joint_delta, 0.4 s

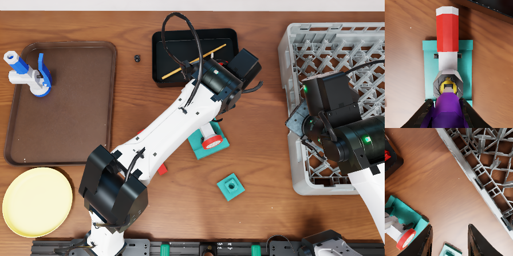R joints 19 71 75 -68 11 52, 275 -196 253, 47 -5 -88, -53 -82 -23, 28. L joints -42 114 105 -73 -17 -64, 346 17 172, 31 14 -94, 41 -91 0, 20. Camera 29 38 898, 34 1 -94, 1 -100 0

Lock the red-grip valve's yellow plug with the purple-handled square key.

L503494475524504503489
